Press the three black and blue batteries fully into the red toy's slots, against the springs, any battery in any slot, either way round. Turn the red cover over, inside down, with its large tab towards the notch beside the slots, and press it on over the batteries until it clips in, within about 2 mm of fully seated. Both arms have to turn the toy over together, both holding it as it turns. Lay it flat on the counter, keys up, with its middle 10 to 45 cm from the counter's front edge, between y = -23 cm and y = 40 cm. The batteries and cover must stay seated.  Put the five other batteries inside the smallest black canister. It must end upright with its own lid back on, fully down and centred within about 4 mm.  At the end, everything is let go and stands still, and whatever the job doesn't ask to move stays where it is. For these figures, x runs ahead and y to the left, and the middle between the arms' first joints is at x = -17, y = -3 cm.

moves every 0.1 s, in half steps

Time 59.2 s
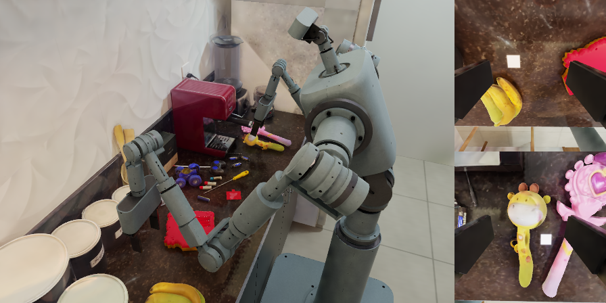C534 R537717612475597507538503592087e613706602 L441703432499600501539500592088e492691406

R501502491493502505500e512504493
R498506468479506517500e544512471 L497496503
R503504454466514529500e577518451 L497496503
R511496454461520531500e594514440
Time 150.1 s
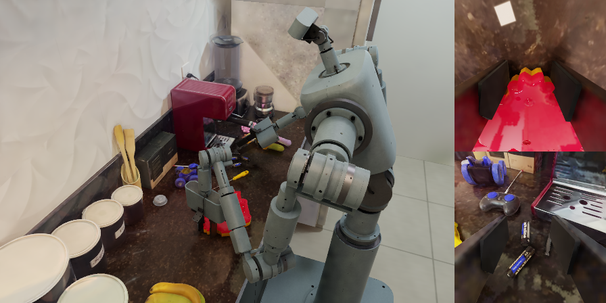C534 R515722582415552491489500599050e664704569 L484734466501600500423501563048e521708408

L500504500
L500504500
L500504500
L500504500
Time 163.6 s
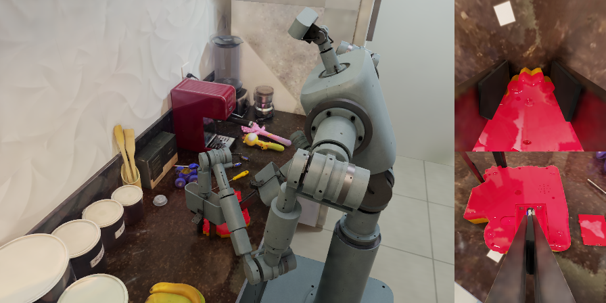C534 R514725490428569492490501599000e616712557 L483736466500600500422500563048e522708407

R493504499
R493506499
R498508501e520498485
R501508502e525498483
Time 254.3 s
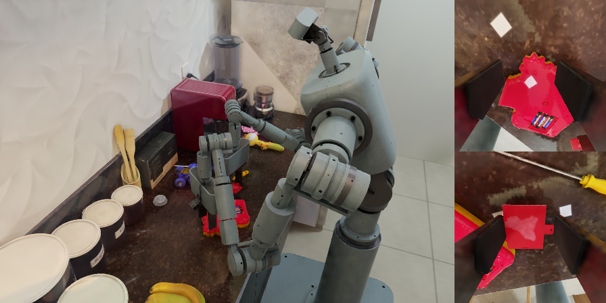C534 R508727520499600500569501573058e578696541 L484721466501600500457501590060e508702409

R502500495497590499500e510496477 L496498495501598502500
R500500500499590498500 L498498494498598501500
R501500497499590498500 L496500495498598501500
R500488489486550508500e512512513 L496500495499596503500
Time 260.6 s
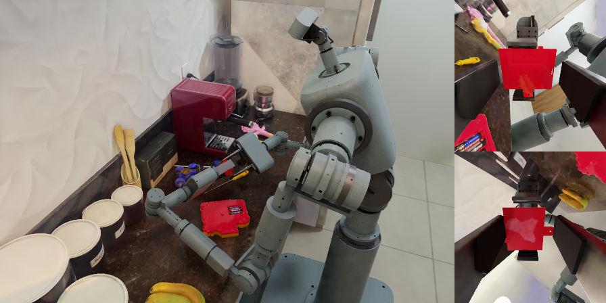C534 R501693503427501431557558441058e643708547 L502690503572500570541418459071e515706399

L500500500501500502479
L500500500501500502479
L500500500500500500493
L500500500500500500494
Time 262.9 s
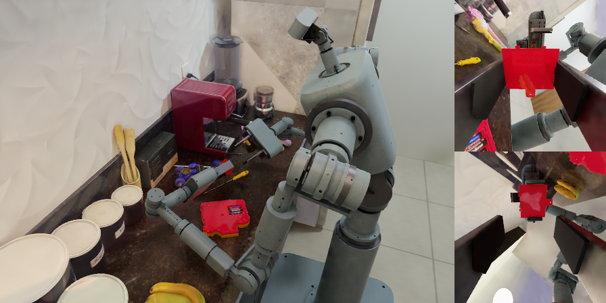C534 R514684515434501425562557446059e647709560 L502690503571501570541418459056e515706399

R556450563501486502490
R554450564503488501492e498502557
R532472535503492501500e496502528
R502494510
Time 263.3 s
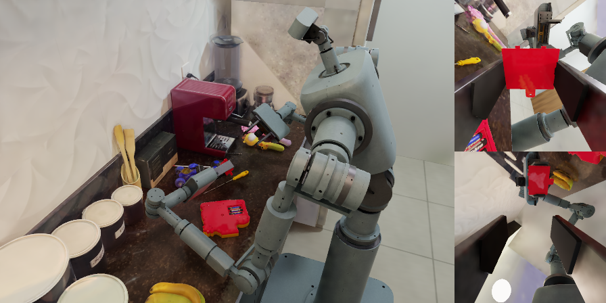C534 R523675525440501420565558451052e647710570 L502690503571501570541418459056e515706399

hold
hold
hold
L504504500496502502500e501500502
L518514497486506508500e500500511
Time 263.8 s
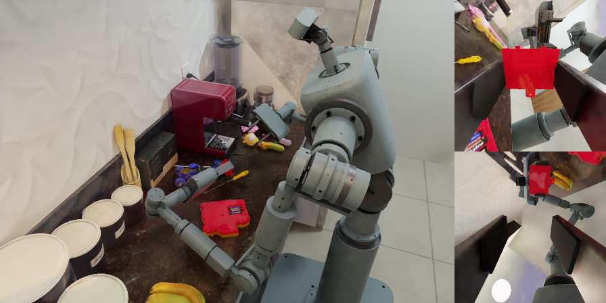C534 R523675525440501420565558451052e647710570 L502692503572504569542418461056e515706399

L529524492471508514500e499498520
L529532490458508519500e498498527
L521534487453504523500e496496532
L505528485452496526500e497496534
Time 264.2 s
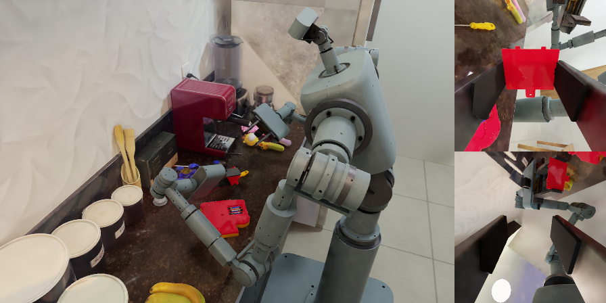C534 R523675525440501420565558451052e647710570 L508698500573532561551415483056e515705404

L490522480454488525500e498496533
L482514482462484522500e499496529
L481508484472484516500e500496522
L485502491485488511500e501498513
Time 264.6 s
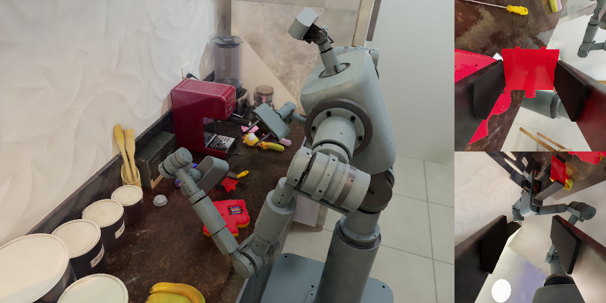C534 R523675525440501420565558451052e647710570 L504702496558561553564425516056e515704410

L495498498495496504500e500500506
hold
hold
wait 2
L504506498496502502500e501500502
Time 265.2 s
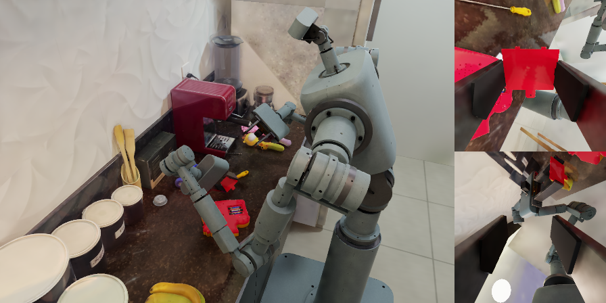C534 R523675525440501420565558451052e647710570 L504702496557562553565426517056e515704411

L510524498489506509500e498500505
L519544499481510517500e497498510
L524556495473514524500e497498514
L524562490468518533500e495496519
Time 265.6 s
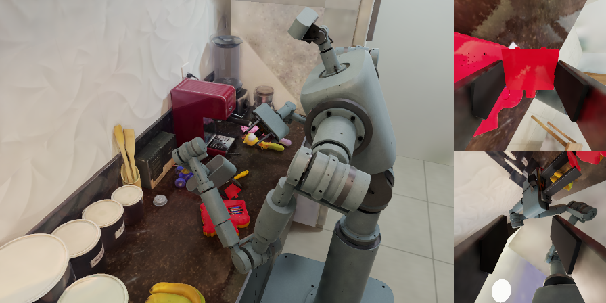C534 R523675525440501420565558451052e647710570 L508712494550579536577441523056e514704414

L520560485468518537500e497496523
L515552483469518541500e499496524
L508540484471518544500e498494527
L503526486474516543500e498494527
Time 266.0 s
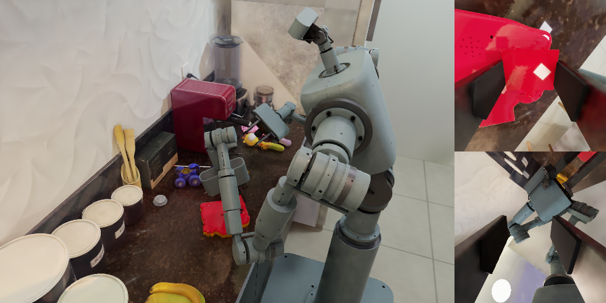C534 R523675525440501420565558451052e647710570 L510723490524596510594474522056e513702419

L500514489480514541500e501494523
L497504493487512536500e501496519
L498498496492508527500e502496514
L499498498495504515500e501498508
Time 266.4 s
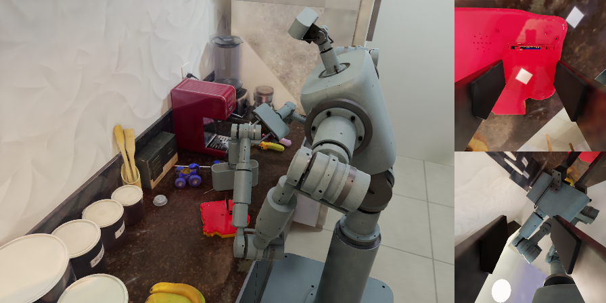C534 R523675525440501420565558451052e647710570 L509724489502600499599499516056e513702423

Le502500504
hold
hold
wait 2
L501510502e501502493
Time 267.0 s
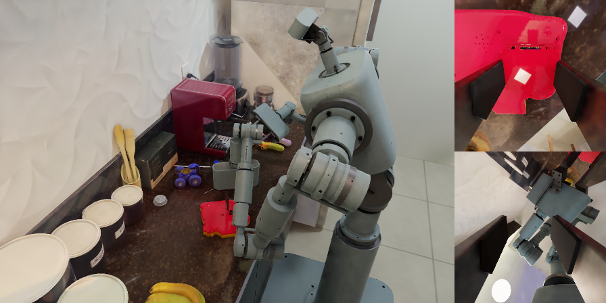C534 R523675525440501420565558451052e647710570 L509724489500600499599500516056e514702423

L502530504502502499500e502508480
L502534504e503508477
L500516500e502504488
L499502498
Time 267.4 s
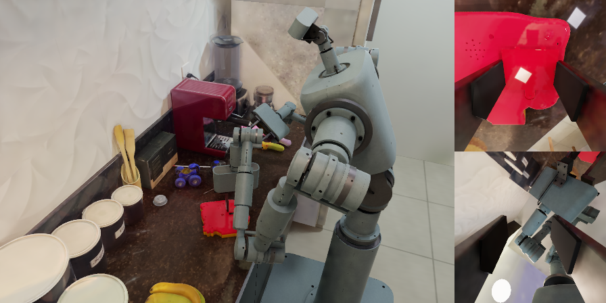C534 R523675525440501420565558451052e647710570 L509728490500600500599499515056e514702421

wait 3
L501500497
L500502496501500497500
hold
Le519506505
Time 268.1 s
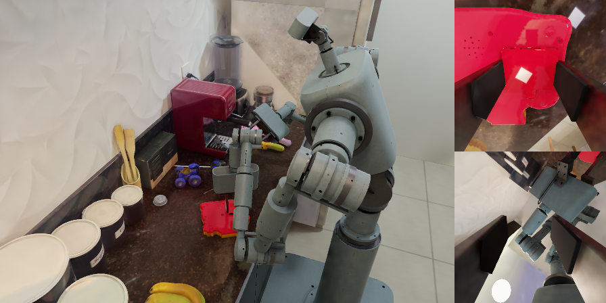C534 R523675525440501420565558451052e647710570 L509728490501600500599499515056e514703420

L500504500e522508506
L503506501
L502504499
L499504498
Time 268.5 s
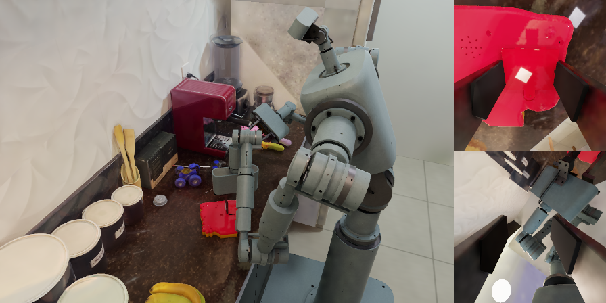C534 R523675525440501420565558451052e647710570 L509729489501600501599499515056e517704420

L499504498
L502504499e517506504
L502504499e519506505
L500500500
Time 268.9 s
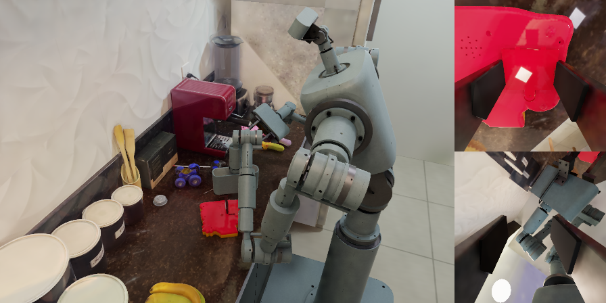C534 R523675525440501420565558451052e647710570 L509729490501600501599499515056e519704421

L500500500
L502500499
L502496499
L500496500
hold
L500498500
L502496499
L502498499500500500514
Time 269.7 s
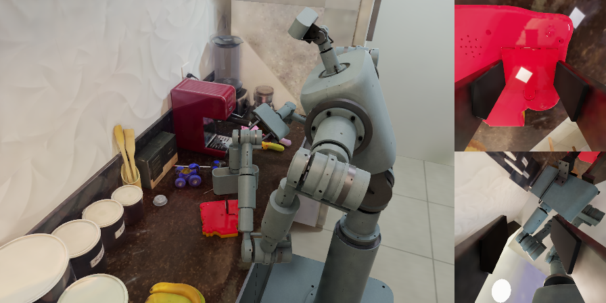C534 R523675525440501420565558451052e647710570 L509729489501600501599499515060e519704421

L500500500500500500508
hold
hold
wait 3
R500500500526500537500
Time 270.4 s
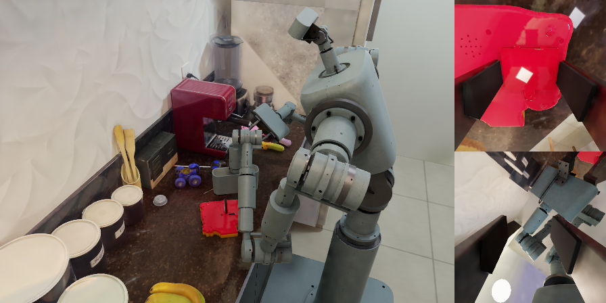C534 R523675525440501420561564454052e647710570 L509729489501600501599499515064e519704421

R500500500554500573500
R502500499558500578500 L499490503
R503500501558500578500 L498482505
R500502500559500580500e500500494 L500484504e509498516
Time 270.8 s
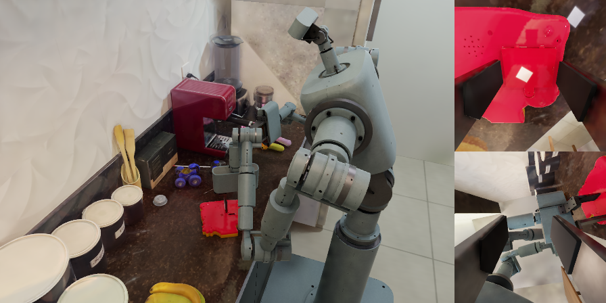C534 R522675525440500420508599494052e648709572 L509727489501600500599499514064e519704423

R500502500559500580500e498500490 L501488502e509500511
R500498500558500578500 L503494501500500500460
R500498500559500580500 L500498500500500500460
R498500501559500580500 L500500500500500500460
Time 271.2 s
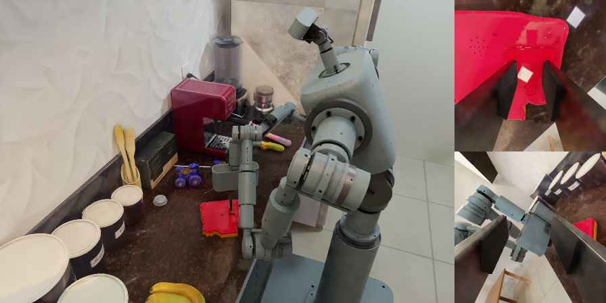C534 R522675525440500420449577538052e648709572 L509726490501600500599499515020e520704424

R500502500559500580500 L500500500500500500472
R502500499559500580500e501500493 L500500500500500500488
R500500500559500580500e500500489
R498498501558500578500 L500504500
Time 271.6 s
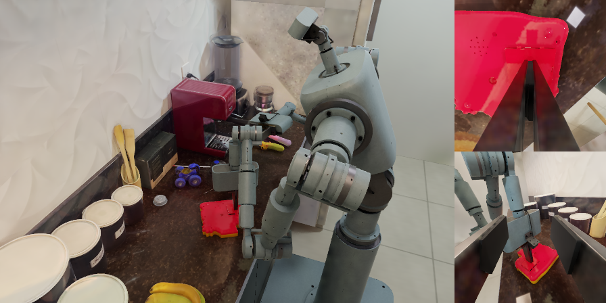C534 R522674525441500419419509558052e648709573 L509726490501600500599499515000e520704424

R500500500559500580500 L500510500
R501500502559500580500 L500514500
R500500500558500578500 L500518500
R500500500559500580500e500500494 L499516498
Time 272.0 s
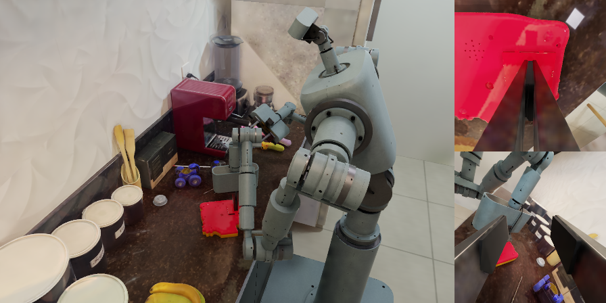C534 R523674525442501419438435544052e648709575 L509728490501600501599498515000e520704423

R500500500559500580500e501500491 L499512498
R500500500559500580500 L500508500
R500500500559500580500
R500486500530500542500 L500486500500500500514
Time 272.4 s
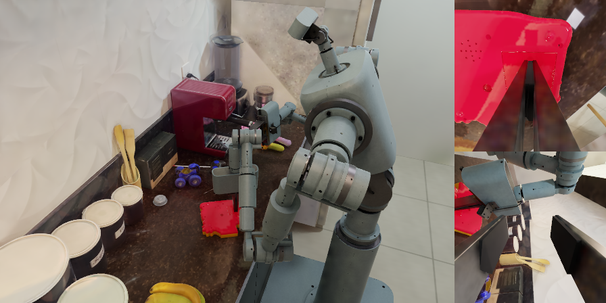C534 R523674525441501419487401508052e648709575 L509729490501600501599498515005e520704423

R500472500504500505500 L500470500500500500510
R500468500 L500460500500500500531
R500468500 L499454503500500500529
R501468502 L499456503503500501535
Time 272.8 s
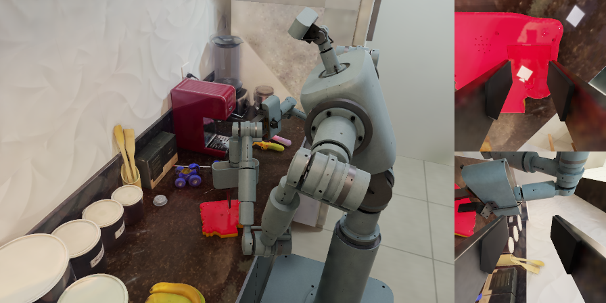C534 R523667524441501419488401508052e645710577 L509722489501600500599499514049e520703427

R499466503 L499458503503500501522
R498480501 L501476502500500500506
R500496500 L500494504
hold
